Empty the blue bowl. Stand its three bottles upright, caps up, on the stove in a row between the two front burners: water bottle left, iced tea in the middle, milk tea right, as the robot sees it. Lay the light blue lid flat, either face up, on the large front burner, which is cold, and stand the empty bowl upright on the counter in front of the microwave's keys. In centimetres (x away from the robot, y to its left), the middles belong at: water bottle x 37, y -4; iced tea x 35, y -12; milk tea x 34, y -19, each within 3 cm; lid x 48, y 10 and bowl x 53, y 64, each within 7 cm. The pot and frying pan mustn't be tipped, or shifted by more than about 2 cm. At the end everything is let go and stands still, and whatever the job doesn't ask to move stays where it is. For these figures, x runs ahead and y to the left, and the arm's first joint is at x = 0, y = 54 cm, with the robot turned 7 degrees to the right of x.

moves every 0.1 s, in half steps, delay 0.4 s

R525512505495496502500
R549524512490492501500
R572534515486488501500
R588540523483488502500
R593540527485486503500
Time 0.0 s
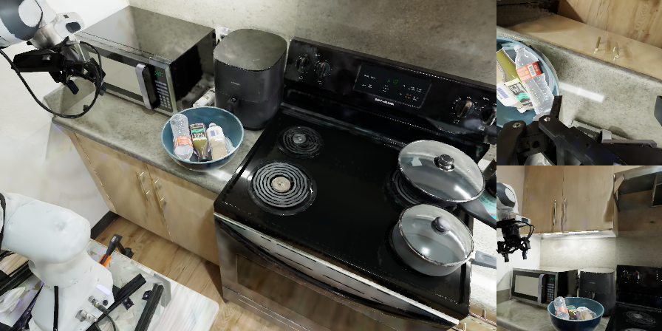C548 R391645439520598507404518519087e376571314

R591534531485486503500
R589530534485486503500
R589526534483486502500
R588526536483486502500
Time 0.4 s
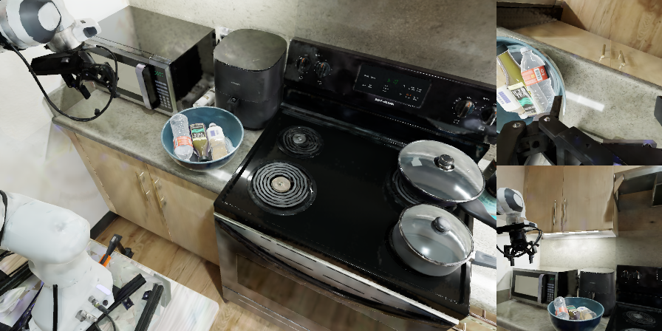C548 R399650439518598501403518514087e378570319

R590528535482486504500
R590528535482486504495
R591528533482488504495
R591528531481488505493
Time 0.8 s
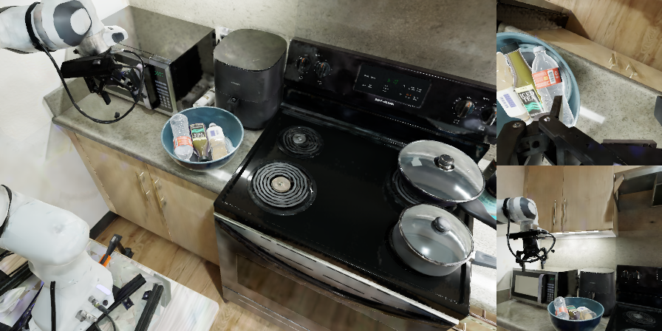C548 R412656441517598495402517507087e382568328

R590528528481488505500
R591526526479488504495
R591526526479488504500
R589528525476490505495
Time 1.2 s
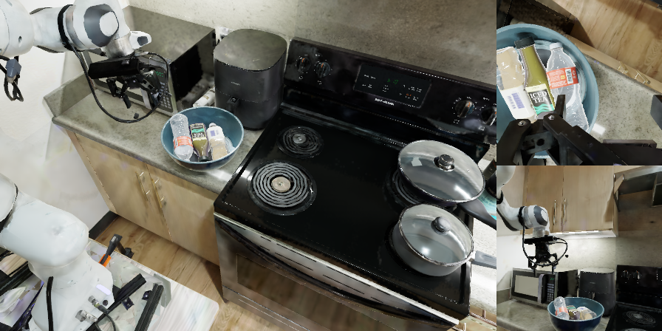C548 R424662445516598488401516501082e387568339

R589528525476490505500
R591530526478490506494
R590532528478490506500
R591532526478490506495
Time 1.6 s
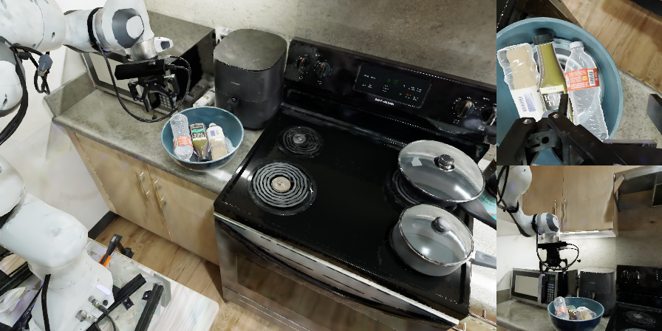C548 R437668448514597482401514495076e394569350

R591534526478490506500
R588536527478490506500
R588536527475490507500
R565524523481494505500
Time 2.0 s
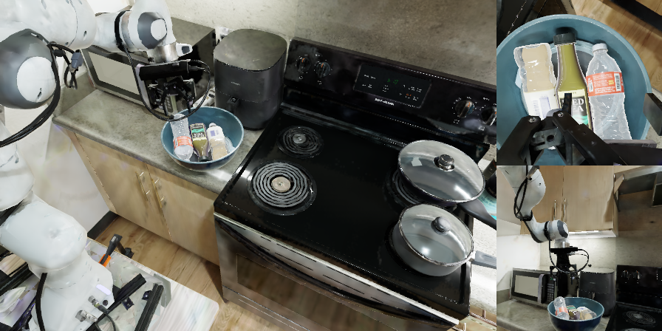C548 R448673451513596474401511489070e400573361

R561524523484494505500
R555520520484494505500
R553518516486494504500
R543510513489496503500
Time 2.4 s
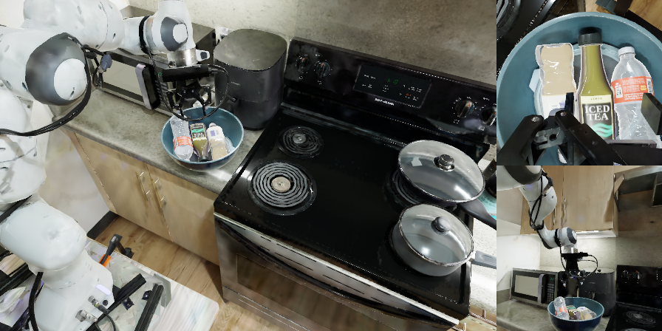C548 R460680453512593465401507484067e407579371

R540510511489496503500
R535506508489496503500
R533504507489496503500
R530504508491496504500
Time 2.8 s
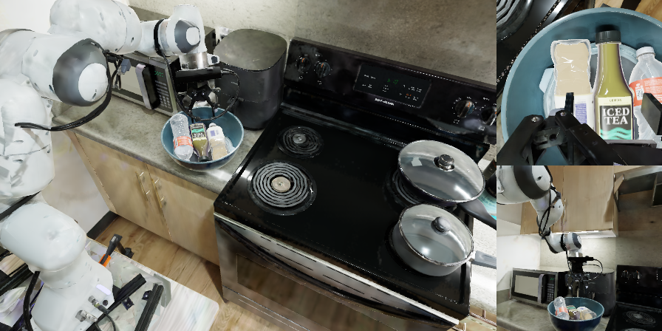C548 R466685455511591461402504482067e412585378

R530504508492496502500
R528504507492496502500
R529504505492498502500
R528502504492498502500
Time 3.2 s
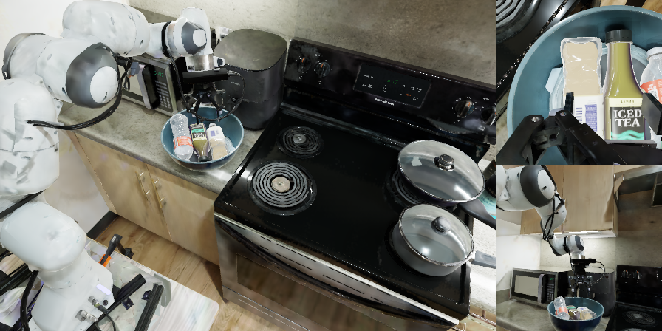C548 R470687456510590458402502481067e415588382

R523500504493498501500
R517496503495498502500
R513492501
R512490500
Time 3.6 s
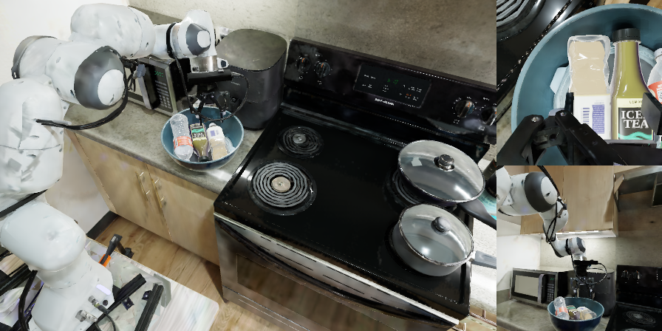C548 R472689457510589456402501480067e416591384

R512490500
R510490499
R509494500
R506498501
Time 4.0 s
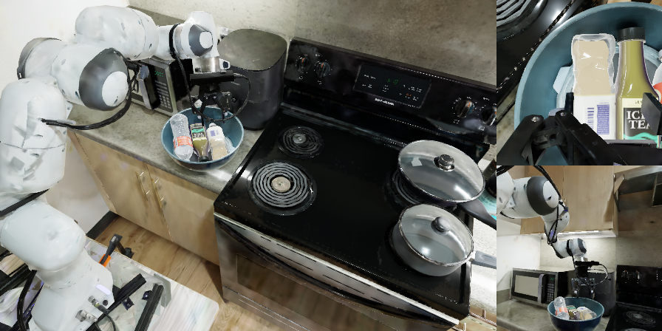C548 R474690457510589455402500479067e417592385

R504500500
hold
hold
hold
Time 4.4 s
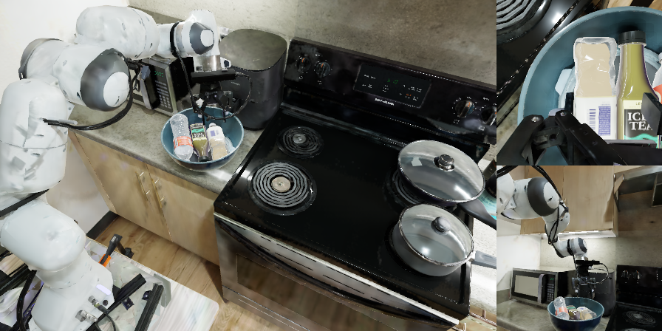C548 R475688457510588454402500479067e418593386

hold
hold
R500520488
R504542477
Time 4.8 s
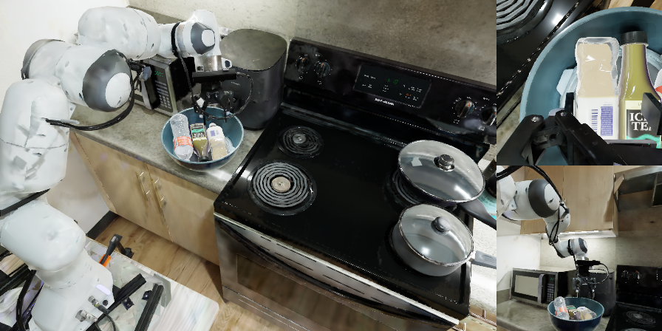C548 R475689457510588454402499479067e418594386

R505564466
R508578461
R509584459
R508584458
R505570464506498497500
R502558469506500497500
R498542476506500497500
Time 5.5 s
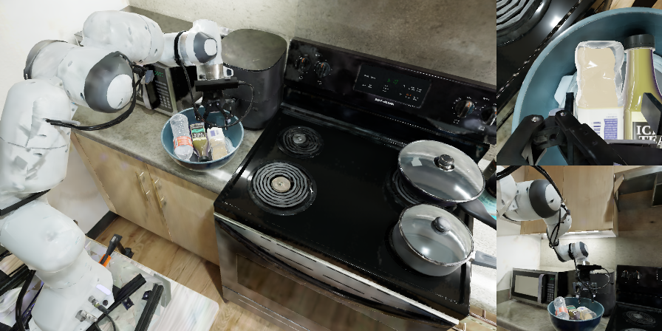C548 R476696453509587452402498479067e419594386

R497532480505500496500
R497524485505502496500
R498520487505502496500
R496518491506502497500
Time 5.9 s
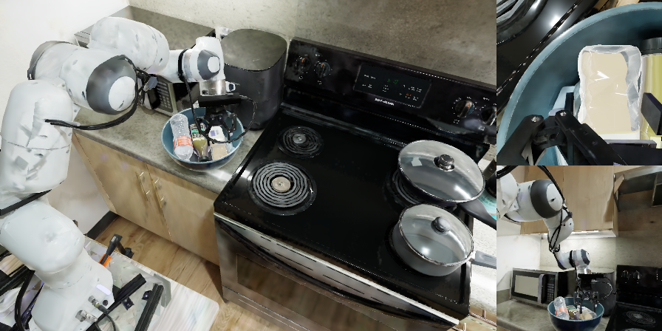C548 R478706449509587452403498478067e421595386

R495516493506502497500
R494514494506502497460
R494512494506502497460
R494510494506502497460
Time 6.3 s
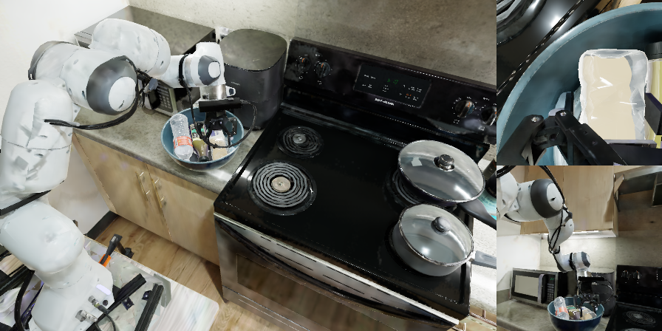C548 R478709447509587452403498477067e421595386

R494508494505502496460
R494508494504504498460
R497506494501502498460
R497506494
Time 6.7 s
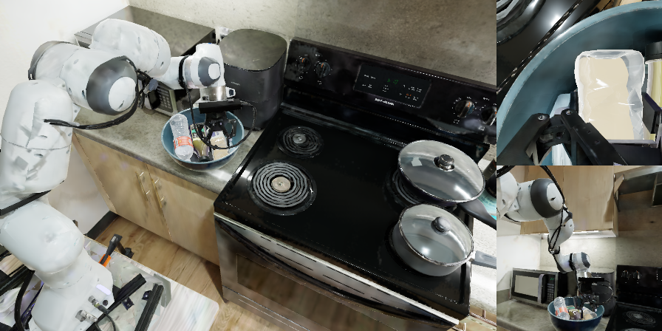C548 R478710447510587453403498477059e421594385

R498504495
R498504495
R498504495
R498492495
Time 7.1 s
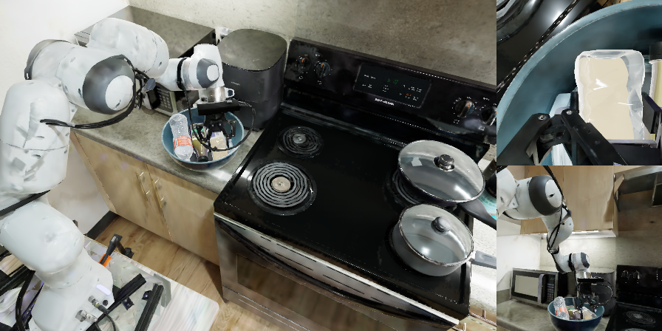C548 R478710447511589455403500477059e420593384

R498480495
R498458495502500501490
R498434495505500503490
R503410495518500505490
R508390493532500509490
R513388494543498513490
R512392491551496515490
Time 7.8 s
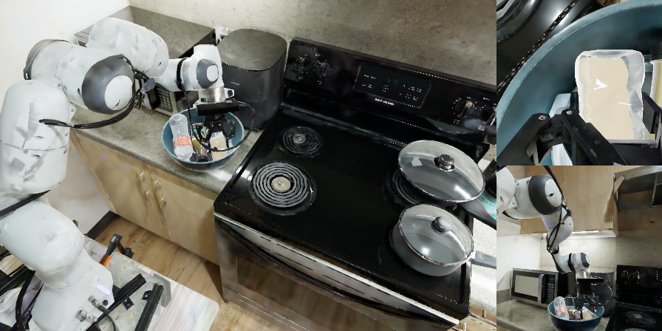C548 R478710446511589455402501478059e420592383

R510400490554496514490
R509408489555494513490
R503428490539494508490
R498446495525492505490
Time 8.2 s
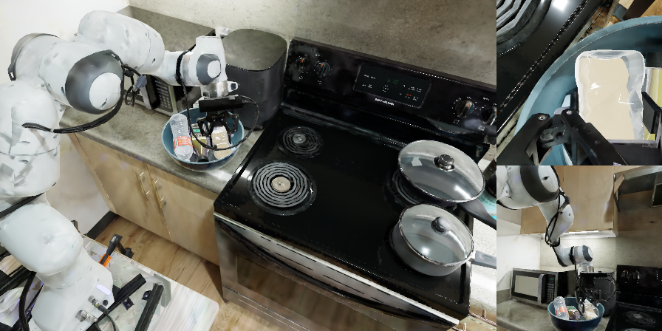C548 R480701446508594467402501480059e418586376

R492460507514492503490
R488468521510492503490
R491470525508492502490
R495468525508494502490
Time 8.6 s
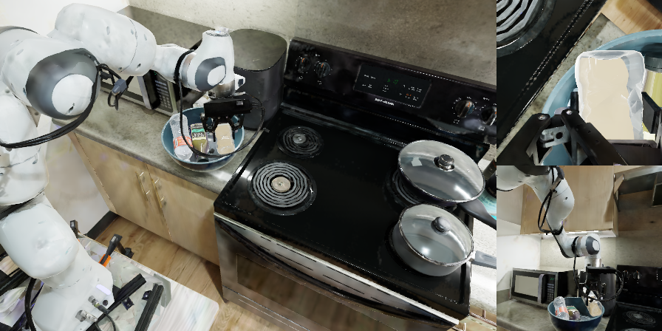C548 R483692443502599488402500482059e415578365

R499468518508494502490
R502474513504496500490
R506482506
R505494503
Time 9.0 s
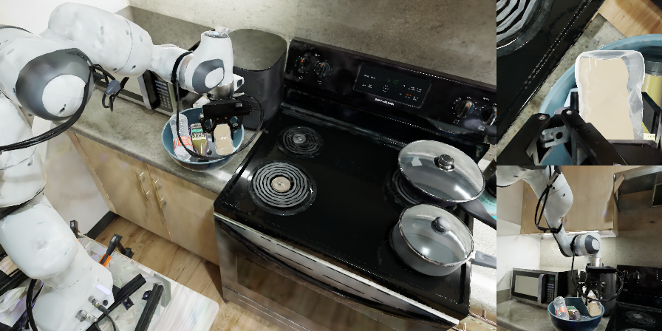C548 R482692442502600490402500480059e413577362

hold
R500506500
R500506500
R500506500
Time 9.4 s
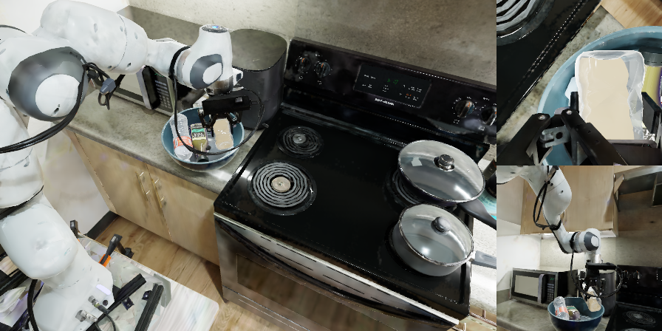C548 R482687444502600494402501478059e412576361

R500506500
R502504501
hold
hold
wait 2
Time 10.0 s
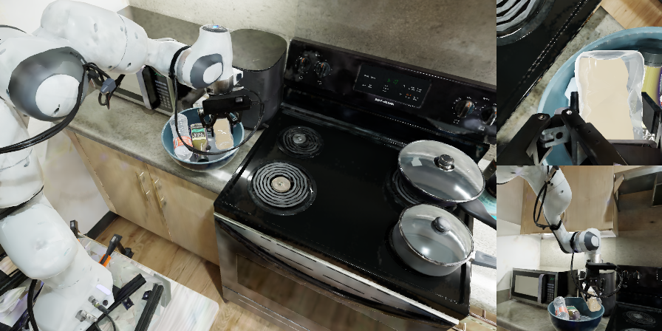C548 R482688444502600493403500478059e412576361

hold
hold
hold
R522494482507504508490
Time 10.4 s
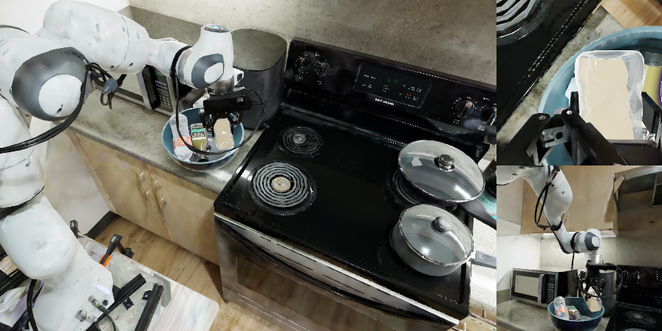C548 R482688444501600493402500478059e413576362

R543488465513508517490
R565482450521510523490
R578480439526510524490
R579482437527510522490
R573484440528510520490
R567488443529510519490
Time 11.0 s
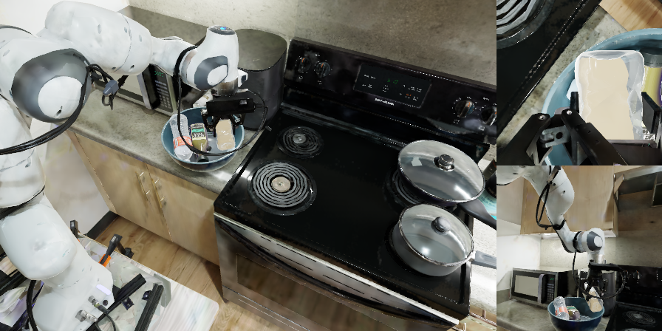C548 R484687442496600496402496480059e414576361

R566492445530510520490
R567494443532512516490
R570496441532512513490
R571498439533514512490
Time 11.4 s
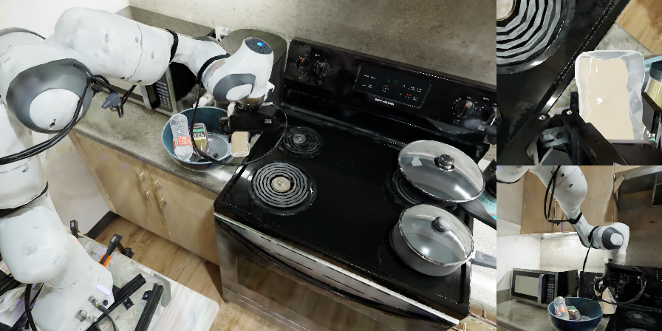C548 R497684432485598511402487486059e418576356

R571498439534514510490
R571500439533516507490
R571500439534516505490
R572502438533518503490
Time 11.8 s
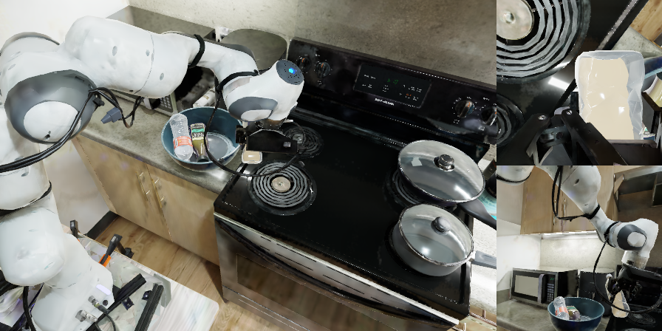C548 R507683423478594527402480490059e422577353

R572502438534520501490
R573504436532522500490
R571506435533522498490
R572508433532524495490
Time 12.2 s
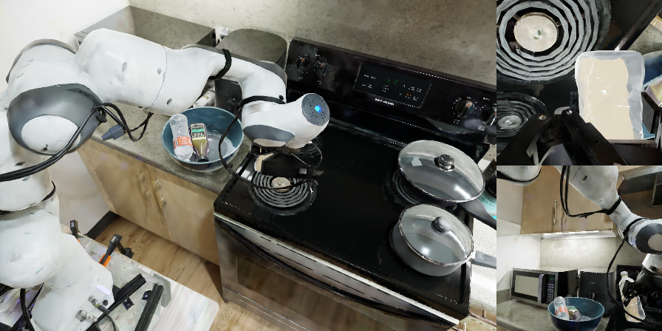C548 R517682413478586545403478494059e427578349

R572508433531524494490
R573510431530526492490
R573510431528526491490
R573512431527528488490
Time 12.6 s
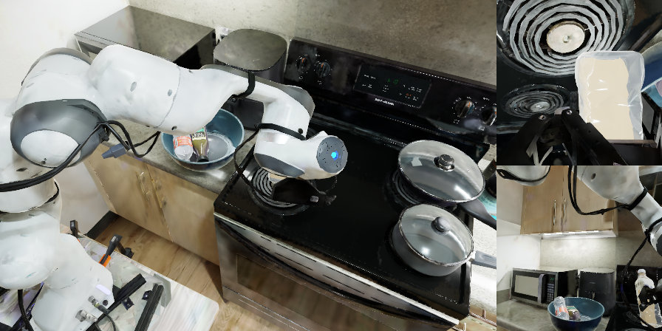C548 R528682404484577562402479501059e432580345

R574514430527530488490
R576518431526532487490
R577520429524534486490
R578524427521536484490
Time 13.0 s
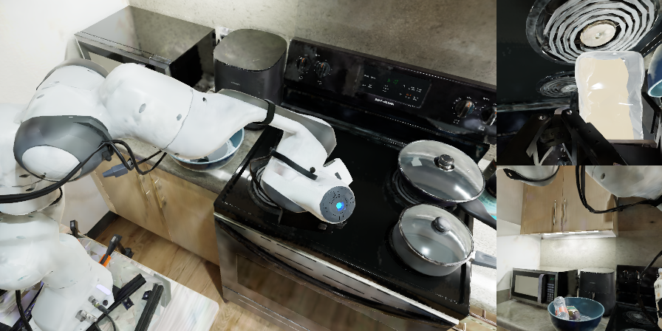C548 R539682394496566575402482511059e436582341

R578528427519538483490
R579532425514540483490
R579536425512540484490
R581538426510542483490
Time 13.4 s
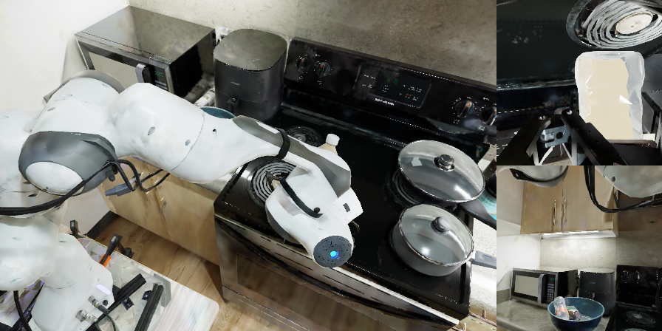C548 R550683385512554584404486523059e440585337

R580540428509544484490
R581546431507544483490
R580550433506544485490
R580556435502538488490
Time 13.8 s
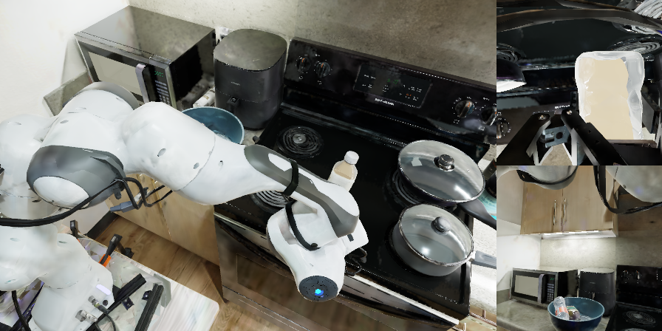C548 R561684375532541585408491539059e444588333

R579562437499534493490
R581570447498526496490
R578576457496520500490
R559568469495514502490
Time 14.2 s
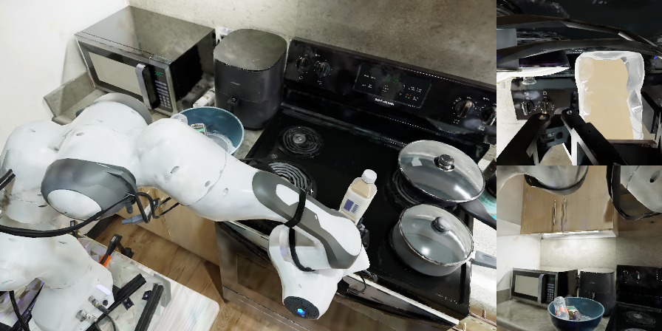C548 R573687366553530579418496557059e448592332

R553568479494510503490
R545564486494508503490
R542562487494508503490
R536560488493508505490
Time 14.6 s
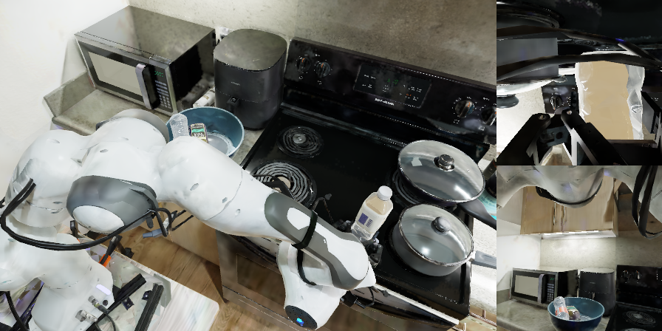C548 R584692360562526574424498565059e454599330

R527552488493508505490
R519550488493508505490
R510548487493508505490
R505548487493508505490
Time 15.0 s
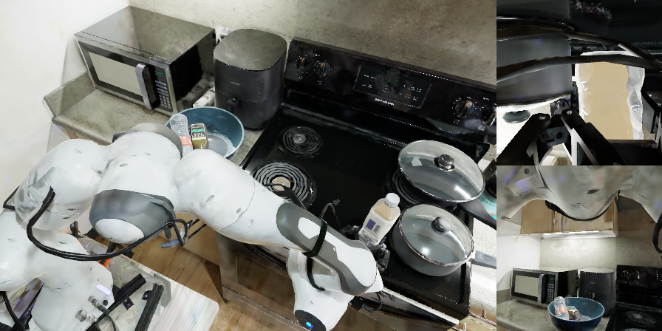C548 R590698360563525573425499566059e459606330

R502546485493506505490
R501546487493506505490
R501546487493506505490
R499542486493506505490
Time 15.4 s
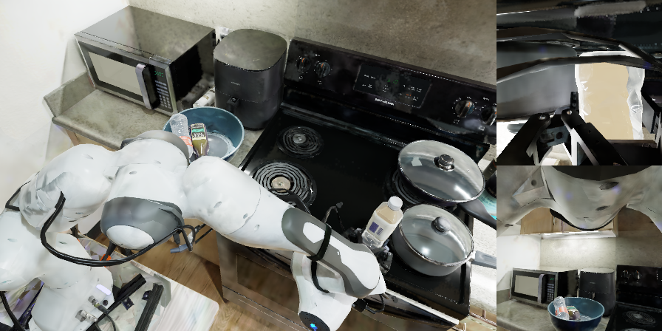C548 R592701360564525573425499566059e461610330

R499540486493506505490
R498534487493506505490
R498530487493506505490
R498528487493506505490
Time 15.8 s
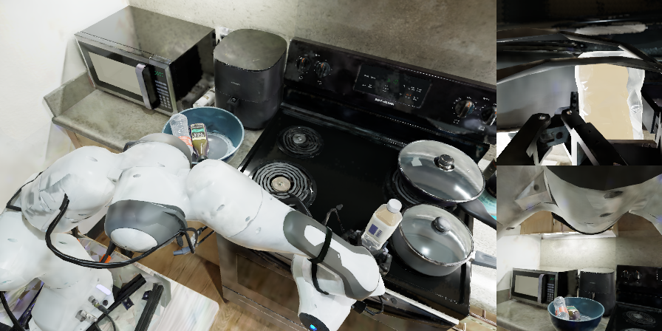C548 R593703360564525573425499566059e462611330

R498528487493506505490
R499526490495506504490
R498520495496504502490
R497512498
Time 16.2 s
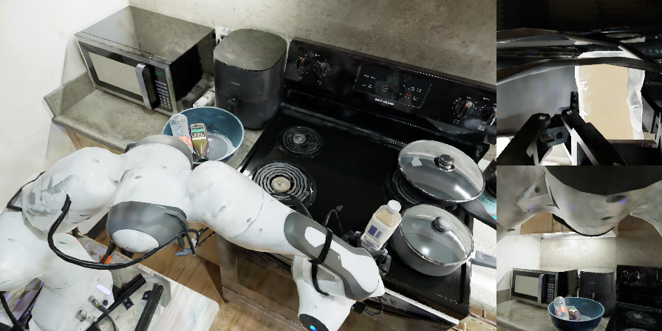C548 R593705360564525573425499566059e462612330

R497508498
R496508500
R496506500
R496506500
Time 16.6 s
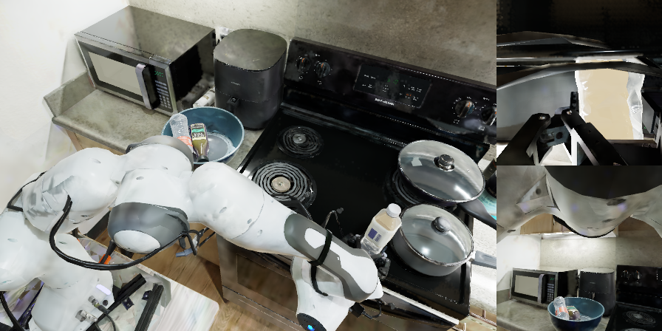C548 R593707359565527571427499568059e462613330

R496504500
R496504500
R496504500
R496504500
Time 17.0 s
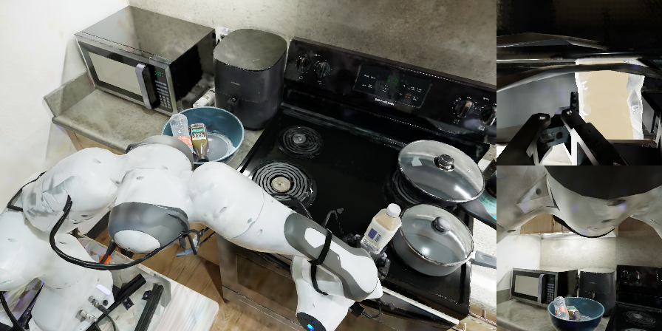C548 R593707359565528570427499568059e463613330

R496504500
R496504500
R496504500
R496504500
R496504500
R496504500499500502520
R496502500499500502520
R497502498499500502520
R500498500500500500513
R504488500
R506486501
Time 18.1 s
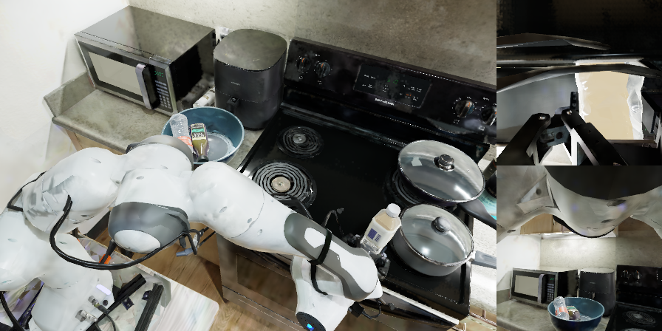C548 R593708359565528570427499568062e463613330

R506486501
R506486501
R506488501
R504492500
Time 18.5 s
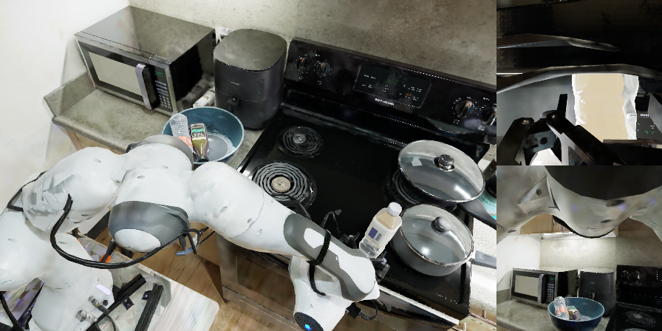C548 R592710358565529570427499568078e462612330

R503496502
hold
R483490481
R464478461
R443460454501498503500
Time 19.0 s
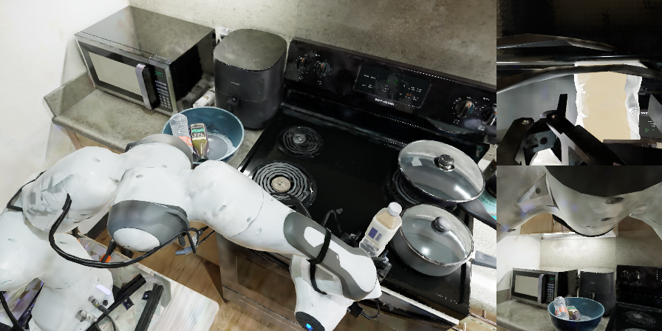C548 R592708358565529570427500568078e462612330

R424446455
R409434474502492505500
R400430494502488508500
R393432515501484510500
R389438529501482514500
